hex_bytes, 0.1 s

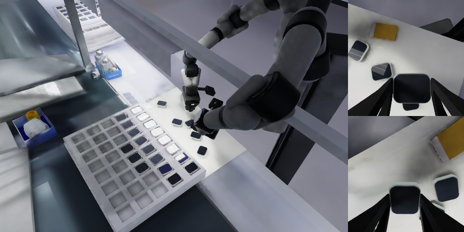R 76 810 860, -1 100 0, 14 0 -99, 36. L 145 754 666, 32 81 49, 83 1 -56, 47. Camera 846, 0 71 70, 100 0 0

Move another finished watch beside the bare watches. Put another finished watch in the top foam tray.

8308807FA7F97F9845AB17CB7777A085F80A7748B6
